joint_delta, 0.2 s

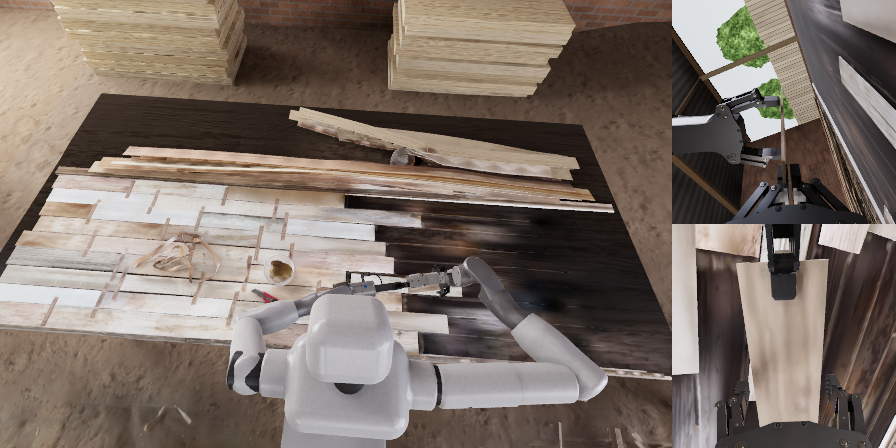R joints 106 85 -115 -122 0 25 62, 370 -314 136, 30 6 -95, 93 20 31, 72. L joints -33 17 74 -83 74 -11 14, 357 -229 120, 21 -98 0, 30 6 -95, 3. Camera -95 41 1256, 51 1 -86, 7 -100 2

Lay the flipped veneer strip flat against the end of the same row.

R496496497504501500493501 L500500500500500500500497
